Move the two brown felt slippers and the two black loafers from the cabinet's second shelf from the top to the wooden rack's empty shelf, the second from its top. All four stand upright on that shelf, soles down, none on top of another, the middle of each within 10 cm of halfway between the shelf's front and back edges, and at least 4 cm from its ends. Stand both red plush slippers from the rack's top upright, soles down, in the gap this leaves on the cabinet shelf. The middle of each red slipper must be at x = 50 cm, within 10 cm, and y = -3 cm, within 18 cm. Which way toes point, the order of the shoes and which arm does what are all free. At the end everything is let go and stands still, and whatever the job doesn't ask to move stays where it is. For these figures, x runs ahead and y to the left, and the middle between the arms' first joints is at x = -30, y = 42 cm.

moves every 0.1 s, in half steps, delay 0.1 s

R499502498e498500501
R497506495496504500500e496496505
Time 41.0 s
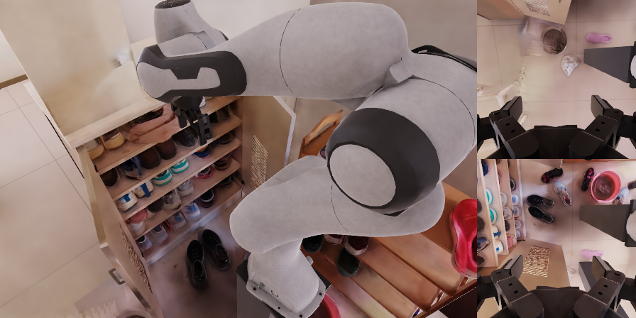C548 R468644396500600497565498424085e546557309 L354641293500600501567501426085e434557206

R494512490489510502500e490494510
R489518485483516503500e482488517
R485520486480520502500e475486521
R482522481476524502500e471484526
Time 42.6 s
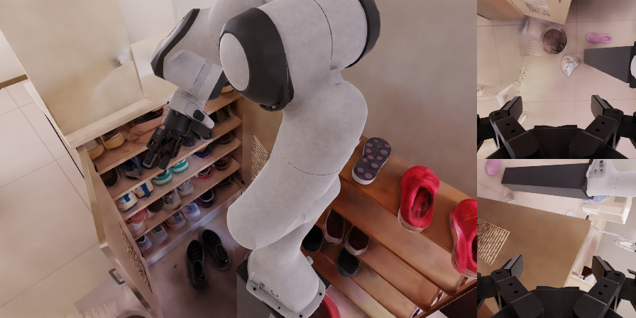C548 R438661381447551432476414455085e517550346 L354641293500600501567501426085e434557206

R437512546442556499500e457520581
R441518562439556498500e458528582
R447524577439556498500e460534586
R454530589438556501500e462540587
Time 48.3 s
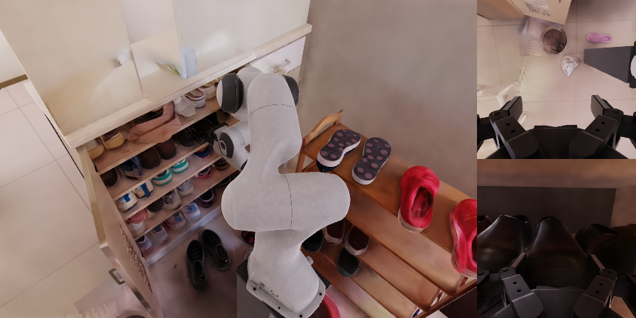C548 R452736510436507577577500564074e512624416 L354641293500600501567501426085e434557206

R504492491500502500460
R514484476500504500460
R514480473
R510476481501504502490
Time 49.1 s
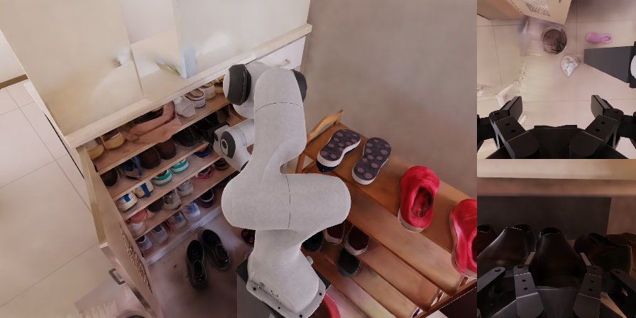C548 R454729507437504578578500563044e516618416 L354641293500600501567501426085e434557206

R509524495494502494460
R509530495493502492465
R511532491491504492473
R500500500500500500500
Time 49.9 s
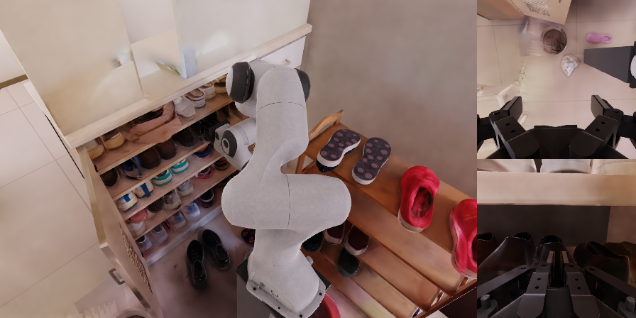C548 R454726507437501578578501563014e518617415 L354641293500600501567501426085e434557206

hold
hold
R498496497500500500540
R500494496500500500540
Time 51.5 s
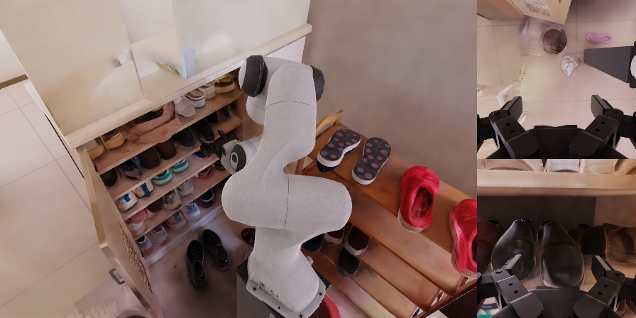C548 R466732488444506583583501556085e527614415 L354641293500600501567501426085e434557206

R516512479e523510500
R511508487500504500500e526510501
R507506489
R506508487
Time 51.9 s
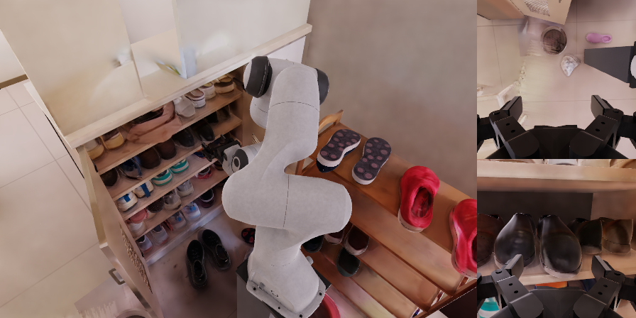C548 R468735485446507584584500554085e529615415 L354641293500600501567501426085e434557206

R501502490
R507504492499502498500
R508506491e520506498
R507504492e522508499
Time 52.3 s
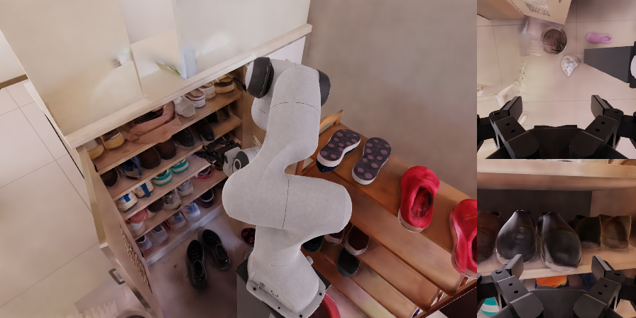C548 R469736483447507584585500553085e531616415 L354641293500600501567501426085e434557206

R502500496
hold
R496500500
hold
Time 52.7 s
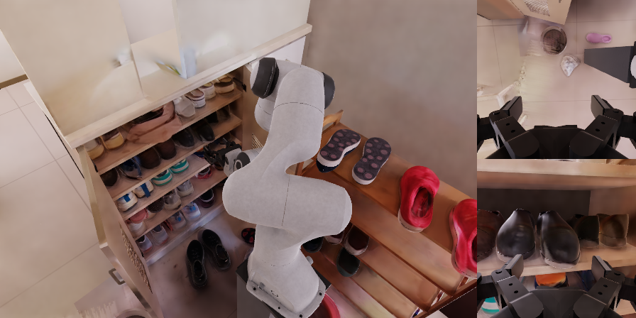C548 R470736482447507585585500553085e533617415 L354641293500600501567501426085e434557206

hold
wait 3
R500504496e488500503
R499514491497502499500e454496504
R499520487496500500500e411490503
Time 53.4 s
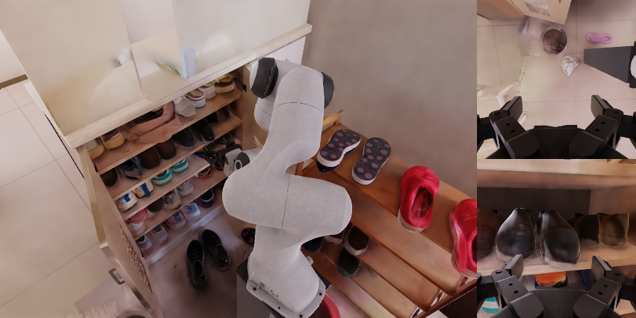C548 R470737482448508585585500553085e530616415 L354641293500600501567501426085e434557206

R495510491e378484497
R496490505503500501500e376480489
R500478512e398482483
R501480509504500502500e436488486
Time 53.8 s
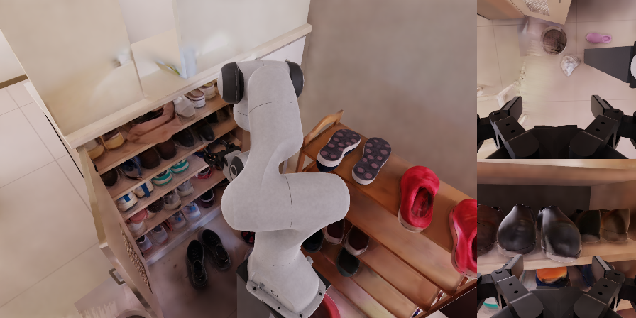C548 R470738481448509585585500552085e512614414 L354641293500600501567501426085e434557206

R502490503e475496493
R504500500
R503502498
hold
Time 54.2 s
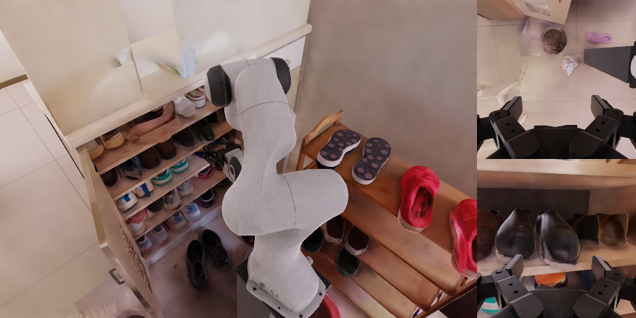C548 R470736482448507585585500552085e505613413 L354641293500600501567501426085e434557206

hold
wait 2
R496500530500490500500
R495500559500480500500
R498504561499480498500e531516510
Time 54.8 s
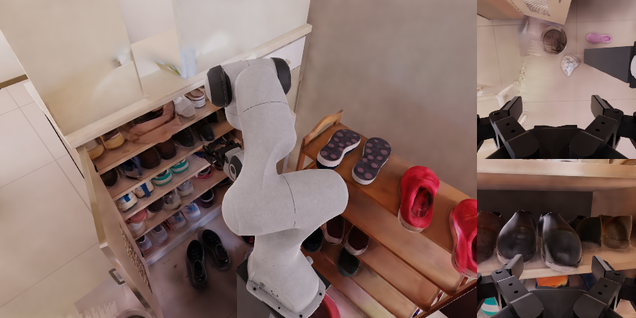C548 R469735485444507582583500556085e505613413 L354641293500600501567501426085e434557206

R481506550499490498500e528518509
R463506544
R468504537
R473506529499498498500
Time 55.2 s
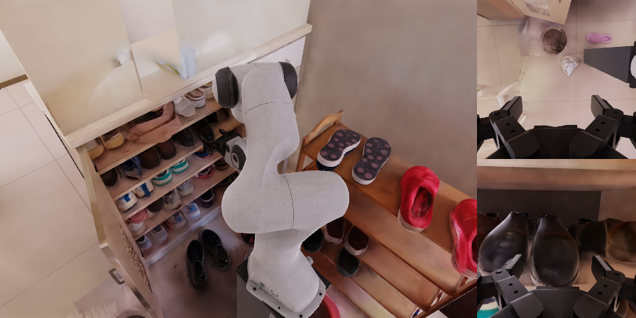C548 R465736496438507578579500562085e509617414 L354641293500600501567501426085e434557206

R481506523500496500500e516514504
R476506530500494500500e520520507
R478506529500494500500
R487506514
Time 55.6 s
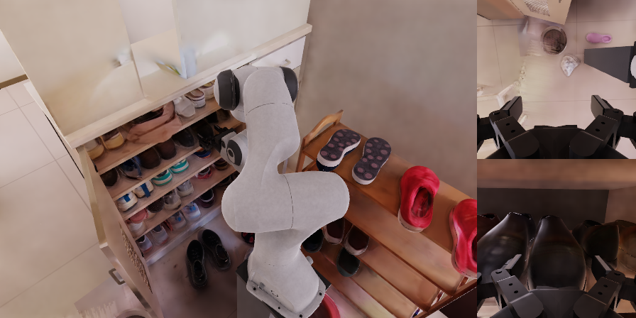C548 R460736503436507576576500565085e510620415 L354641293500600501567501426085e434557206

R484506509498494501500
R485504511
R488502516499496498500
R487504510499496498500e508510502
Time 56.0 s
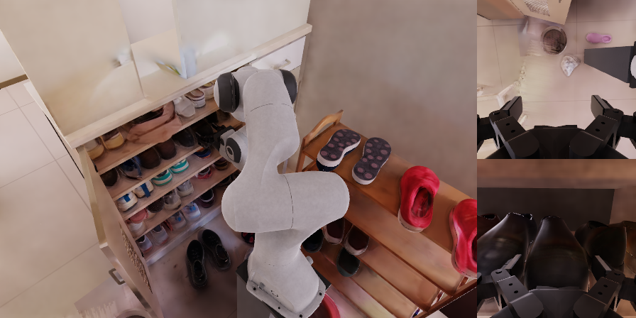C548 R458736505434507575575500566085e510621415 L354641293500600501567501426085e434557206

R486506508e508512502
R491504512500496500500
R495504507500498500460
R493504504498498501460
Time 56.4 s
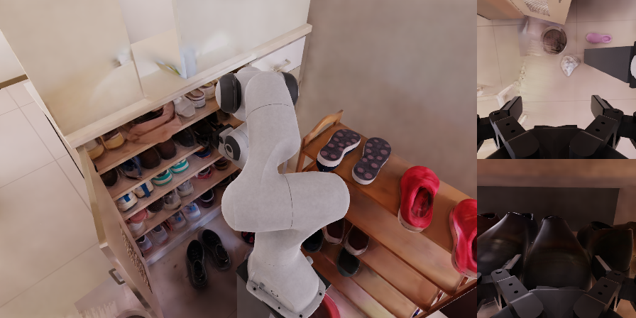C548 R456736507432507573573500569082e511623415 L354641293500600501567501426085e434557206

R497504502500500500463
R495504503500500500470
R495504503500500500470
R495504503499500498470
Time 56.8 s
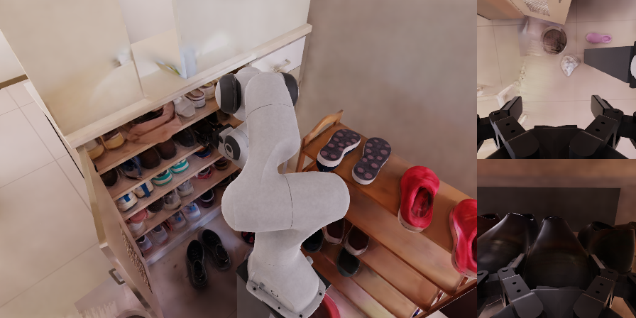C548 R455736507432507573573500569075e511623416 L354641293500600501567501426085e434557206

R497504502
R497504502
R498504501
R498504501
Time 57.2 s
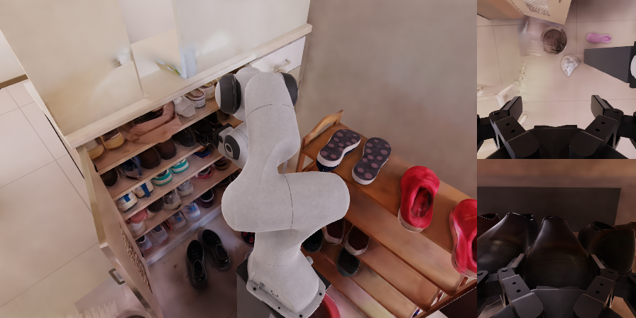C548 R455736507432507573573500569075e511622415 L354641293500600501567501426085e434557206

R498504501
R498504501
R507494489500502500490
R516486477500504500490
R518480471
R516476479501504502490
R507482496
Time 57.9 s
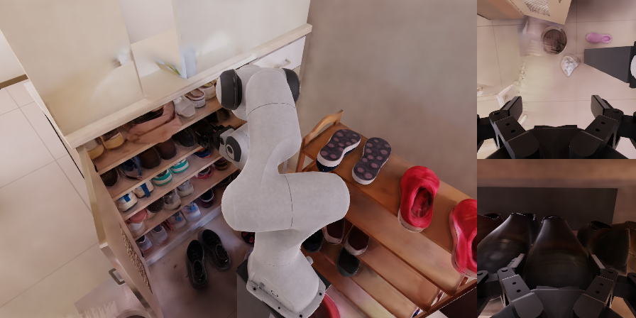C548 R458735503433508574574500567075e511620415 L354641293500600501567501426085e434557206

R502492499
R500494500
R500494500
R500494500
R500494500
R502496499
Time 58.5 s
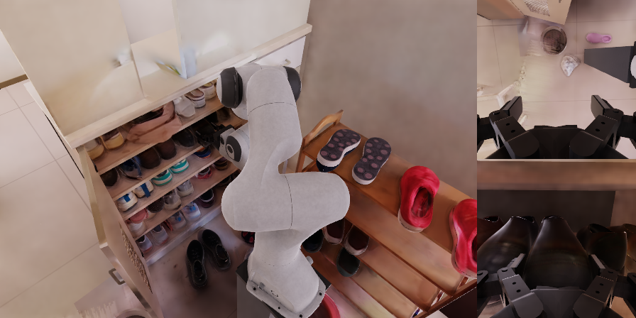C548 R458734503434507574575500567075e512618415 L354641293500600501567501426085e434557206

R502496499
hold
hold
hold
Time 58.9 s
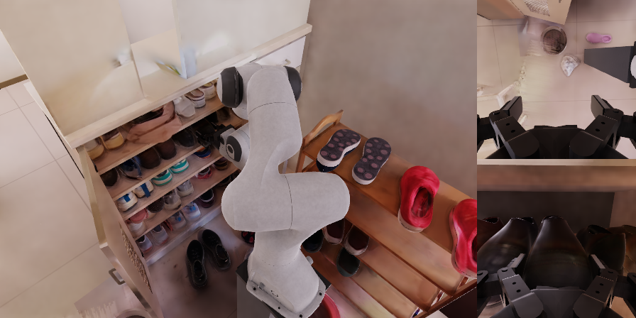C548 R458733503434507575575500566075e512618415 L354641293500600501567501426085e434557206

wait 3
R514500473499508498490
R527498447499516498490
R530496441500516500490
R531494445503514501490
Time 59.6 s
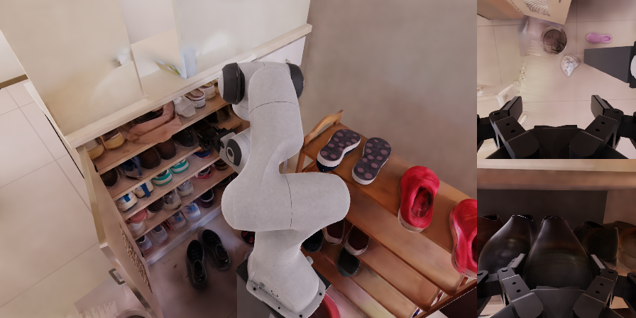C548 R462733494440508580580500560075e515614415 L354641293500600501567501426085e434557206

R535498452500514500490e544488500
R538498441500516500490e556486500
R544496440500514500490
R546496443503510501490
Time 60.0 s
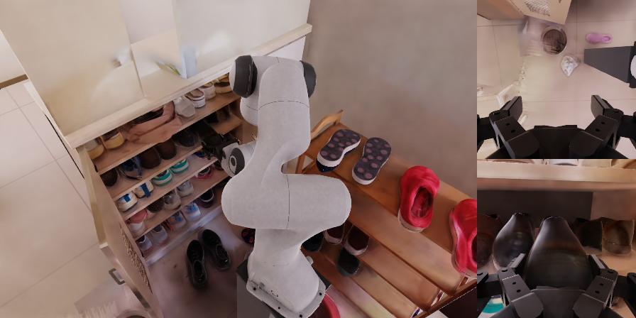C548 R470733484449508585586500551075e522612414 L354641293500600501567501426085e434557206

R539498443500508500490
R540498445500508500490e547500498
R545500446500506500490e558502496
R549498449503506501490
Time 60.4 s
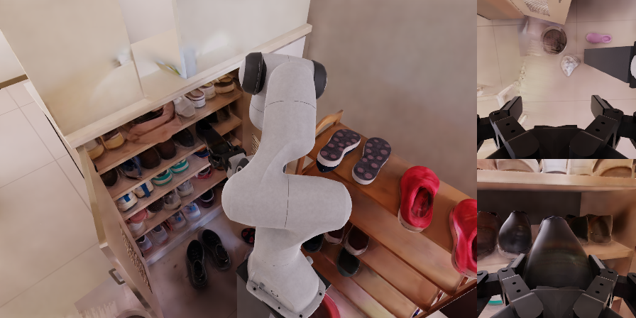C548 R477733473453508588588500547075e527610414 L354641293500600501567501426085e434557206

R548502447
R540504445
R542502448501500502490e532506495
R549502449e538508494
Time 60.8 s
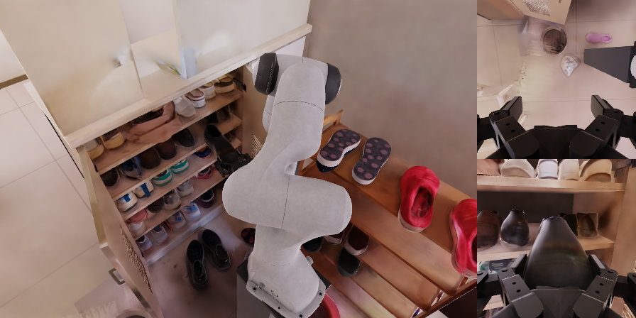C548 R487734462455508589589500545075e536611413 L354641293500600501567501426085e434557206

R550504446
R548506447
R544504449
R546504448
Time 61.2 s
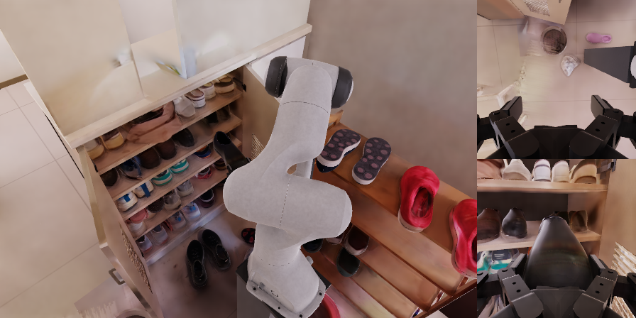C548 R498734452456507589590500544075e542613412 L354641293500600501567501426085e434557206

R550504446
R549504449
R546504448
R546506448
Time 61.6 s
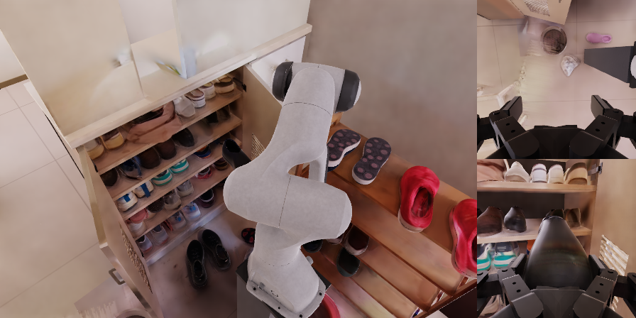C548 R508735441456507589590500544075e547616411 L354641293500600501567501426085e434557206

R548506447
R549506449
R547504450
R548504447
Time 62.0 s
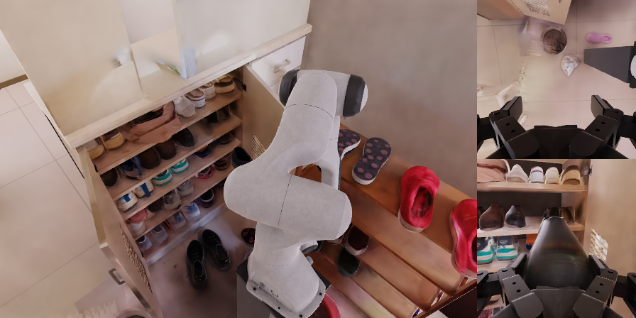C548 R518736431456507589590500544075e552620410 L354641293500600501567501426085e434557206

R547504445e514530496
R548504447500500500490e514532496
R547506450
R547506450
